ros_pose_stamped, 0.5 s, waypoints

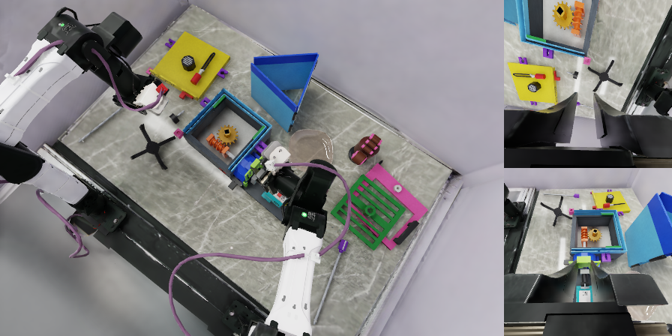R 360 -53 182, 10 95 -31, 100 -9 3, 26. L 315 267 222, 7 -43 -90, -99 -13 -1, 34. Camera 201 -149 883, 20 15 -97, 58 -81 0
right_pose: {position: {x: 0.3598, y: -0.0528, z: 0.1821}, orientation: {x: -0.591, y: -0.551, z: -0.443, w: 0.388}}
right_gripper: {position: 0.0257}
left_pose: {position: {x: 0.3153, y: 0.2668, z: 0.2225}, orientation: {x: 0.734, y: -0.643, z: 0.171, w: 0.141}}
left_gripper: {position: 0.0344}

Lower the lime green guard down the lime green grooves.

right_pose: {position: {x: 0.3600, y: -0.0528, z: 0.1746}, orientation: {x: -0.597, y: -0.548, z: -0.437, w: 0.390}}
right_gripper: {position: 0.0106}
left_pose: {position: {x: 0.3151, y: 0.2667, z: 0.2225}, orientation: {x: 0.734, y: -0.642, z: 0.171, w: 0.141}}
left_gripper: {position: 0.0342}
